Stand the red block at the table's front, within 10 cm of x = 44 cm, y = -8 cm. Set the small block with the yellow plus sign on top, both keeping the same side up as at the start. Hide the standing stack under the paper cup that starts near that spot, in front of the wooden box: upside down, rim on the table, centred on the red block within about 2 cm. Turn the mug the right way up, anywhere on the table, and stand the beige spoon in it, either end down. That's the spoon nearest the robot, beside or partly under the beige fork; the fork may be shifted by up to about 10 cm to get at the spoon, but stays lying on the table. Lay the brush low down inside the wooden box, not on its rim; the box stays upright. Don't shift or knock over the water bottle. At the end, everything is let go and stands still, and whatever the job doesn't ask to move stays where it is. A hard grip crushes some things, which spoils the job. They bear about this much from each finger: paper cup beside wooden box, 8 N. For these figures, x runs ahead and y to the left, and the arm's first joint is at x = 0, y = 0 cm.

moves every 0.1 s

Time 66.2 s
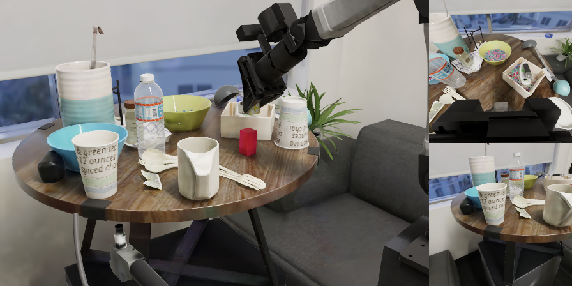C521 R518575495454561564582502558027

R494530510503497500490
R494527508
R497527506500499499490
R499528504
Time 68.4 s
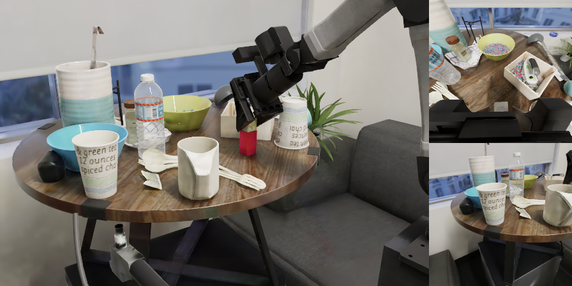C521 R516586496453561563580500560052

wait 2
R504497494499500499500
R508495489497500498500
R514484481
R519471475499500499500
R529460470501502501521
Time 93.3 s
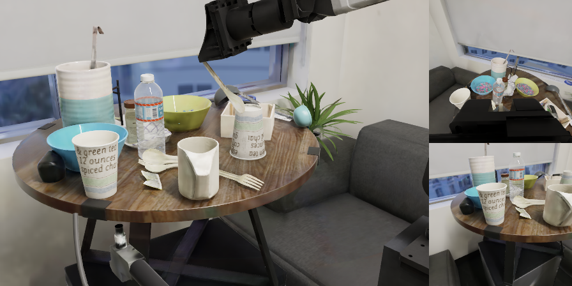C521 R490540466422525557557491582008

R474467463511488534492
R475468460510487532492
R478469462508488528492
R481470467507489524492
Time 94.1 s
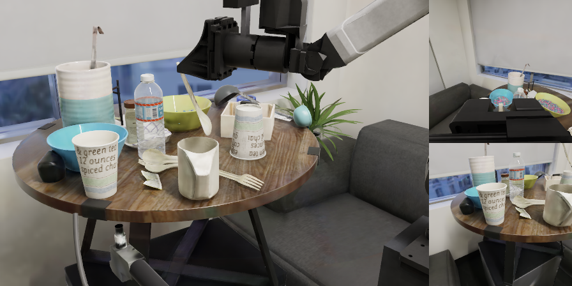C521 R481541451410497544544499590008

R496487493501497506492
R497489493500498505492
R497490494500498505492
R497491494500498504492
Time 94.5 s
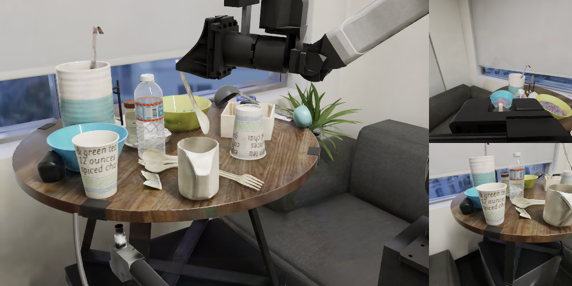C521 R480540450410495543543499590008

R498491495500498504492
R498494496
R499495498
R500497499
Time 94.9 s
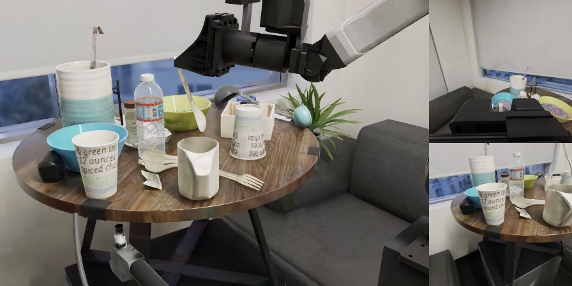C521 R480538449409492542542501591008

hold
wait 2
R501498500502500503492
R501496500503500506492
R502510499503500506492
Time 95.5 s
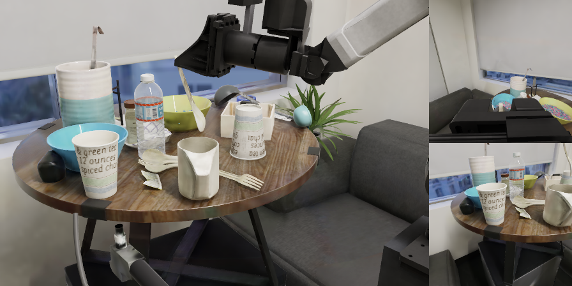C521 R480538449410489541542501591008

R502524499502501504492
R502538500
R502543500
R502540501501501501492
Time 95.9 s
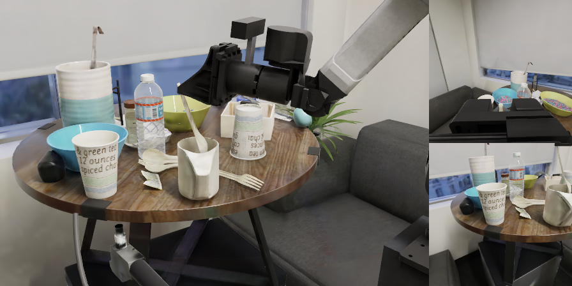C521 R481552448409491541541501591008

R502536501501501501492
R502527501
R501522502501501502492
R500516502501501501492
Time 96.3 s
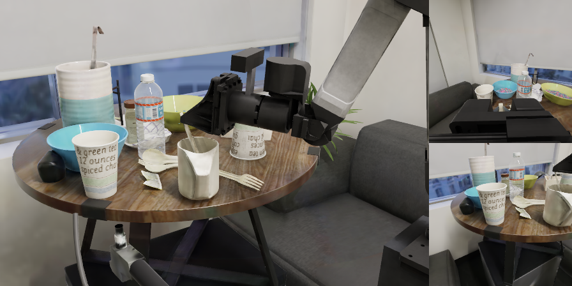C521 R482565448409493541541501591008

R500513502
R500507502
R500504502
R500500502
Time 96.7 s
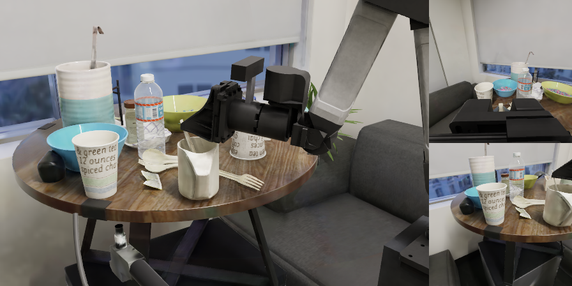C521 R482567448409493541541501591008

R500499502
R500500502
R500501502
R500502502
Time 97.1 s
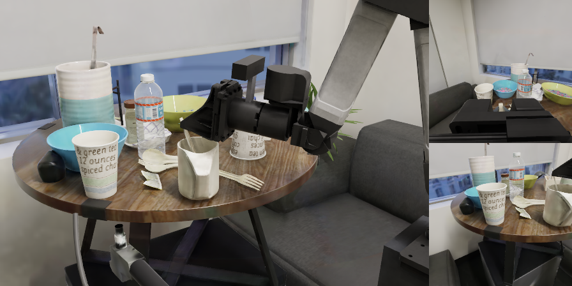C521 R482566448409491541541501591008

R500502502
R500502501
hold
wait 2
R500500501500500499538
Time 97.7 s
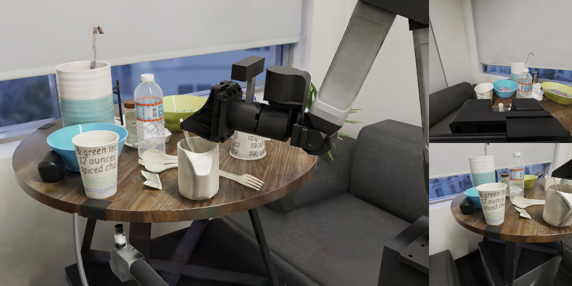C521 R482567448409492541541501591010

R500500501500500499538
R500500501500500499533
R500500501500500499511
hold
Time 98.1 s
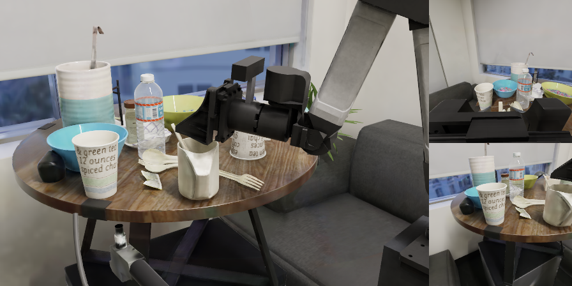C521 R482567448409492541541501591046

hold
hold
hold
R505499498499500499500
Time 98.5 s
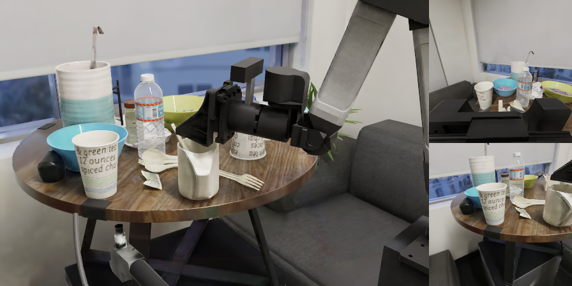C521 R482568448409494541541501591046

R510500495498500497500
R522498490497500494500
R533497485496500492500
R536494484495500490500
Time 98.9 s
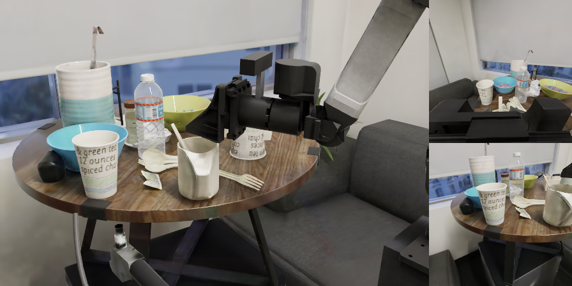C521 R488565445409498541541501591046

R533494485494500488500
R527493488493500485500
R524495489492500482500
R521499490490500478500
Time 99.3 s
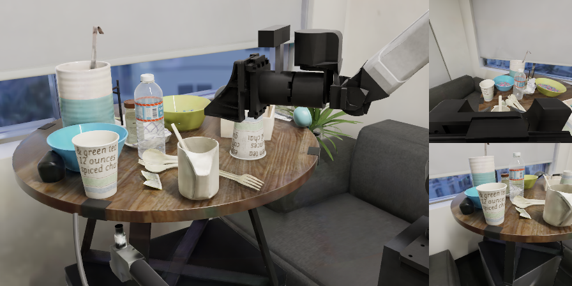C521 R496556441409507541541501591046

R520499491489500476500
R521505490488500473500
R524511489487500471500
R520512491487500473500
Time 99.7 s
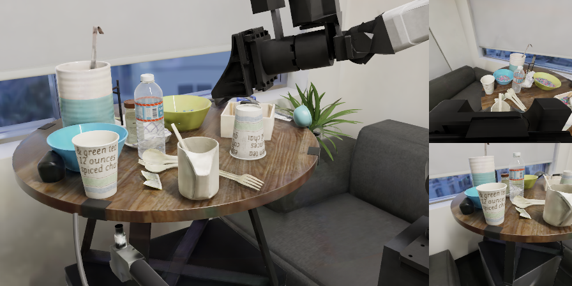C521 R499549440412527540541501591046

R517508493489501476500
R512505495492500482500
R507506497494500486500
R506512498495500489500
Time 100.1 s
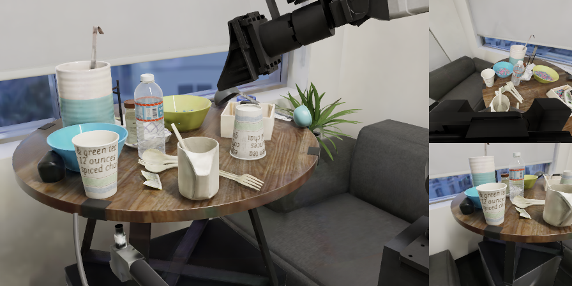C521 R502547439417541538541500591046

R504513498496500492500
R503510499498500495500
R500505499
R499502500
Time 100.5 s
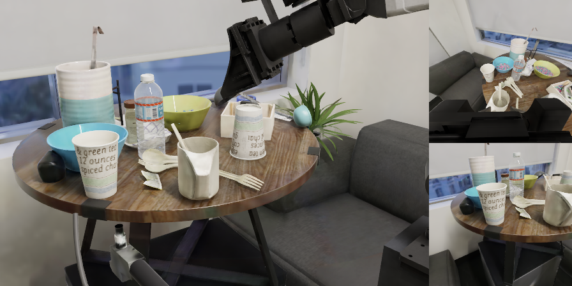C521 R503549438419546537541500591046

R498501501
R498500501
R498499501
R499498501
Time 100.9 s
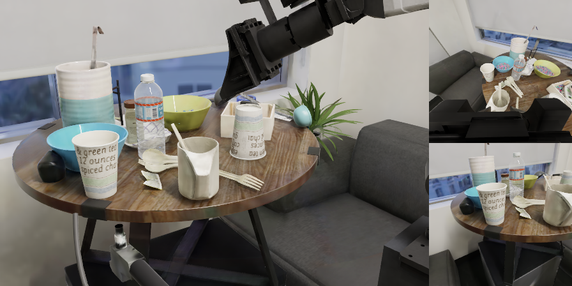C521 R503550438420547536541500591046

hold
hold
hold
hold
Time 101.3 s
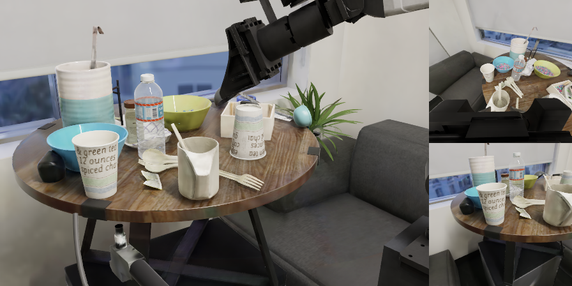C521 R503549438419547536541500591046

hold
hold
hold
hold
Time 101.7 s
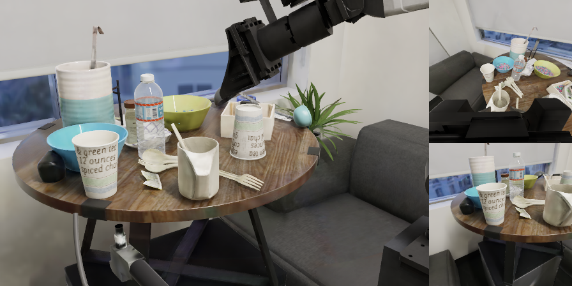C521 R503549438419547537541500591046

hold
hold
hold
hold
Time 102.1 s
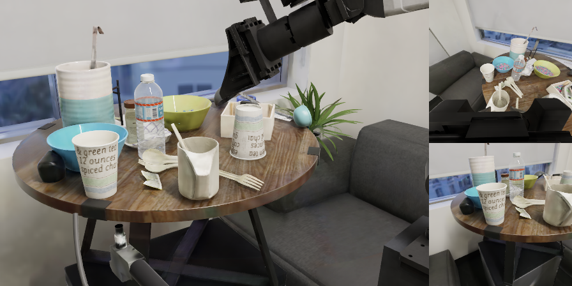C521 R503549438420547537542500591046

done
